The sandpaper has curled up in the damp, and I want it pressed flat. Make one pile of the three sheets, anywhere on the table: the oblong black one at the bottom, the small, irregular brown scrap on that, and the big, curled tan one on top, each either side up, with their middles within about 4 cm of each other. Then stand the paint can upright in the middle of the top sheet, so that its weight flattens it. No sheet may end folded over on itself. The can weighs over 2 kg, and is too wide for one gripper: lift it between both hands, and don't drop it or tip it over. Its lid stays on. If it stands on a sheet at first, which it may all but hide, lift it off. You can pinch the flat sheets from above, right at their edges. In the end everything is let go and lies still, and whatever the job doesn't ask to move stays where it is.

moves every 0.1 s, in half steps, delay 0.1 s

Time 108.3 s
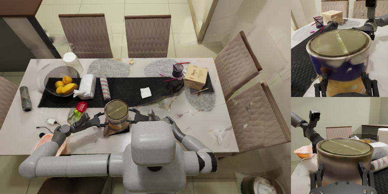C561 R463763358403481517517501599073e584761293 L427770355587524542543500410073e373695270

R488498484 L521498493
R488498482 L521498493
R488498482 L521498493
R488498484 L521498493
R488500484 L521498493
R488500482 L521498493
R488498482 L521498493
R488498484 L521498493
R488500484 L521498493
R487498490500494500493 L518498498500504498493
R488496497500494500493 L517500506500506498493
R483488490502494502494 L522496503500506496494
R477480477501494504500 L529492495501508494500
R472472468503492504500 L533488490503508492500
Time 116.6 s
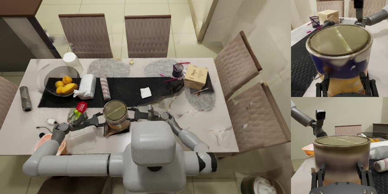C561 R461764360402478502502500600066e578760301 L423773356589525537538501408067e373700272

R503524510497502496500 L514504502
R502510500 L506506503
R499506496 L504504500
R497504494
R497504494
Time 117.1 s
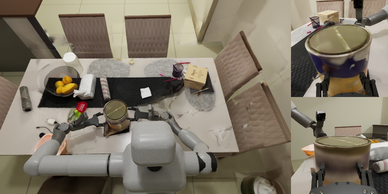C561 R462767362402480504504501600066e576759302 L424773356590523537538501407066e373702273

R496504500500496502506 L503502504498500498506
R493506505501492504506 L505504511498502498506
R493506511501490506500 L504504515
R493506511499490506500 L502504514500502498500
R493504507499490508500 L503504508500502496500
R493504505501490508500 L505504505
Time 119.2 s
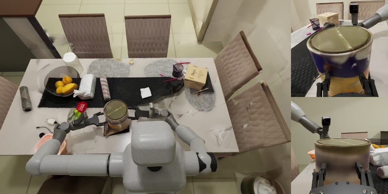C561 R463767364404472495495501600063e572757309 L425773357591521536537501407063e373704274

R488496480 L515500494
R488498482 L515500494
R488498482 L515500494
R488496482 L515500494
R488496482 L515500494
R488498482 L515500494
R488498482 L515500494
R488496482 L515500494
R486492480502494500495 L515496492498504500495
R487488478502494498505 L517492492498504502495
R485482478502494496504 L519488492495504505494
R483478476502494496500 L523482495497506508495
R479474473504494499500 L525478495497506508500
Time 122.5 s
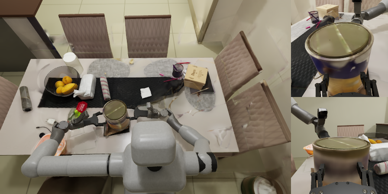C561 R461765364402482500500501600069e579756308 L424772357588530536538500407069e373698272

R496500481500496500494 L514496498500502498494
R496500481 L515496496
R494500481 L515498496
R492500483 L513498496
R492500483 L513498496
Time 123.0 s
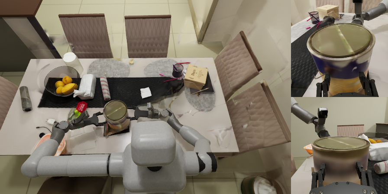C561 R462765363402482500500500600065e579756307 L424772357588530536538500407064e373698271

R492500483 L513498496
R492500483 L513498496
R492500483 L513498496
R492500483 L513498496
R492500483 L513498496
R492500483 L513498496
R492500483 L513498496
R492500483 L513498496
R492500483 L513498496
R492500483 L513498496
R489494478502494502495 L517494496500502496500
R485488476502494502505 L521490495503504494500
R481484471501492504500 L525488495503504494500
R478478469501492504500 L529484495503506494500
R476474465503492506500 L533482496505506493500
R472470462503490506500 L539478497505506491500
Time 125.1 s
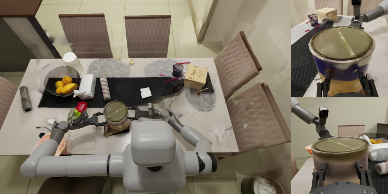C561 R463763361402482499499500600062e581756306 L424770355589528535537500407062e373697271

R500512502 L512506503
R496506500 L506508503
R496504498 L504504500
R497502496 L504502499
R497502494 L504502499
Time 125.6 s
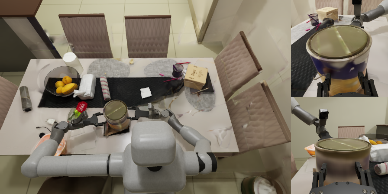C561 R463764362402481500500500600061e581755307 L424771356589528536537500407060e373698271

R497502494 L504502499
R497502494e513482522 L504500499
R497502494e525464541 L504500497
R497504494e526452554 L504500497
R497504494e522450553 L504500499
R497504494e515448554 L504500499
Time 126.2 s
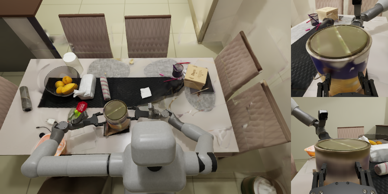C561 R463764362402480501500501600061e584749314 L424771356589528536537500407060e373698271

R497502494e510446554 L504500499
R497502492502496496500e504444553 L504500497
R497502492e498444548 L504500497
R497502494 L504500499
R497502494
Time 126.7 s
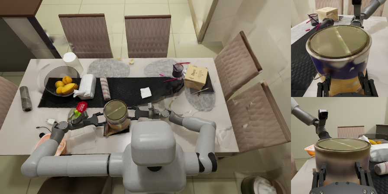C561 R463764363402481500500501600061e585737326 L424771356589528536537500407060e373698271

R497498496
R497498496
R497496496
R497496496
R497496496
R497496496
R497496496
R497496496
R497496496
R497496496
R497496496
R497496496e493470525
R497496496e485448542
R497496496e476436551
R497496496e468436548
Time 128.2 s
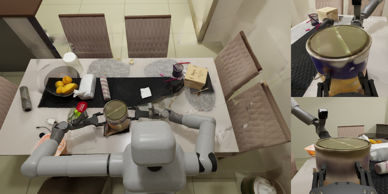C561 R463765362402481500500501600061e583732331 L424771356589528536537500407060e373698271

R497496496e462436546
R496496498e457438541
R496496498e451440538
R498496498
R498496498 L504500499
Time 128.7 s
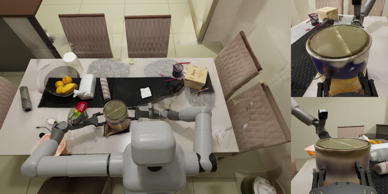C561 R463765362402481500500501600061e575720339 L424771356589528536537500407060e373698271

R498496498 L504500499
R498496498 L504500499
R498496498 L504500499
R498494498 L504500499
R498494498 L504498499
R498494498 L504498499
R498494500 L504500499
R498494500 L504500499
R498494498 L504500499
R498494498 L504498499
R498494500 L504498499
R498494500 L504500499e500498502
R498494498 L504500499e499492506
R498494498 L504500499e500480514
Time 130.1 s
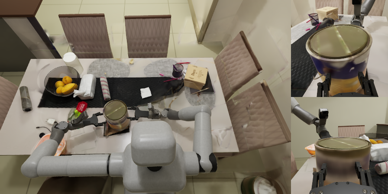C561 R463765362402482500499501600061e574719340 L424771356589528536537500407060e373698272

R498494500 L504500497e503468529
R498494498 L504500497e506450551
R500494500 L506500497e509436572
R502496502 L510506497e514436584
R503496506 L515512496e512458568
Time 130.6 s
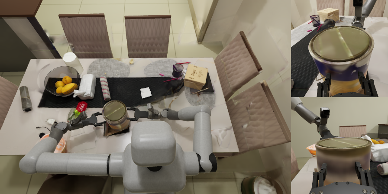C561 R462765361402482498498501600061e573719340 L423769356589527537538501408060e374693276

R503494508 L515514494
R501492504 L509506493
R500492504 L509500495
R500492504 L509500495
R500492504 L507498495
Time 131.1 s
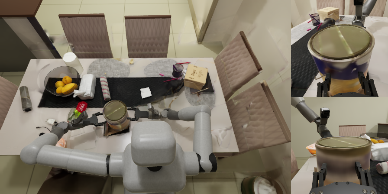C561 R463765361402482499499501600061e574719340 L423771356589528537538500408061e375688283

R500492504 L507498495
R500492504 L509498495
R500492504 L509498495
R500492504 L507498495
R500492504 L507498495
R500492504 L509498495
R500492504 L509498495
R499500508501498494514 L508504497500504500514
R499508512501496488500 L508510497
R498516518504492482500 L508518497
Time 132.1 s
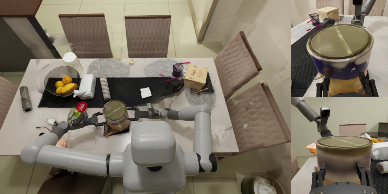C561 R462767362401486497497501600072e574718340 L424772356589527536537501407072e375689283

R497522522504490480494e508496499 L506524499498504502494
R495524524505490478493e508500499 L504526499496504501493
R500500500500500500494 L500500500500500500494
R500500500500500500500 L500500500
L501500504
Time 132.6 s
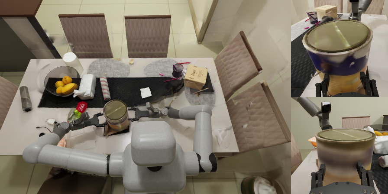C561 R463770362401491494494502600068e574718340 L424775356589528535537500407067e375692284

R501494506 L501502504
R499492506
R499492506
R501492506
R499494508504500500500 L502500502498502502500
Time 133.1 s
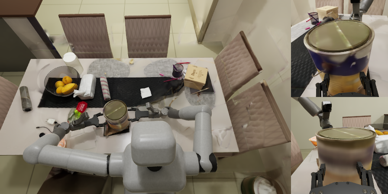C561 R463770361401491494493502600068e574718340 L424775356589527536537500407067e374692284

R499498510506500499500 L502502502
R498502514 L504506502
R496506514502500496500e509516493 L504510502
R496508516503500494500e509518491 L504512500
R496506516502500496500 L504514500
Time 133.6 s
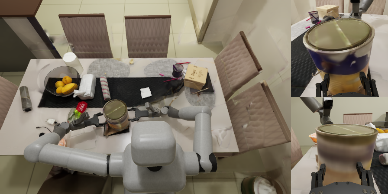C561 R462773363400495492492501600067e574720339 L424777357589528536538500407067e375692286

R496504516502498498500 L506514501498504502500
R494504517502498498500 L504514500e501510510
R494504515502500496500 L504512500e501510506
R494504513502500496500 L504514500
R495504511502498496500 L504516499498504502500
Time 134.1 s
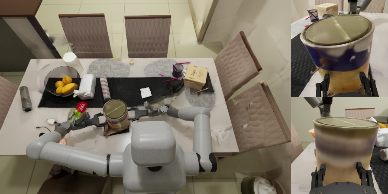C561 R462777364401499489489501599067e573723339 L424780358589529535537499407067e375694288

R497506510502498496500 L506514499
R497506510502498496500 L506512499
R497508508502498496500 L506512499
R497506508504500497500 L506512501500504502500
R497506508504500497500 L506512501
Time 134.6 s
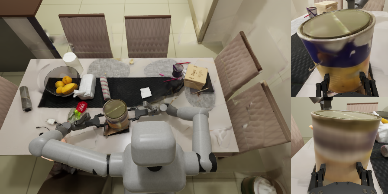C561 R462781365401504487487501599067e571723339 L423783358589530534536499407067e376695292

R495502505 L508508501
R494498503502498498500 L510506501
R492492501 L512502501500504500500
R490486499502498502500 L514496502502506498500
R488482497e498500500 L516492504502506498500e500506498
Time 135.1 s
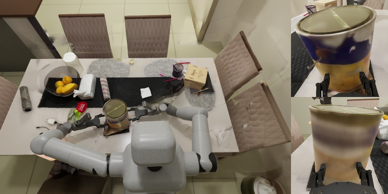C561 R462783366401507486486501599067e570724339 L423785358589530534536499407066e377695294

R486480496503498506500e496500501 L518492504502506498500e499504496
R484476496501498506500 L517488506
R483476494501498506500 L520488504
R483474494503498506500 L518490504
R483476494503498506500 L518490504
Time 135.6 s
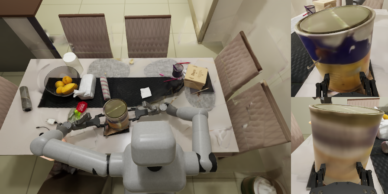C561 R462783366401507486486501599067e571724338 L424785358589531533535500406067e376696293

R483476494503498506500 L518490504
R483476494503498506500 L518490504
R483476494503498506500 L518490504
R483476494503496506500 L518490504
R483476494503496506500 L518490504
R483476494503498506500 L518490504
R483476494501498506500 L518490504
R483476494501498506500 L518490504
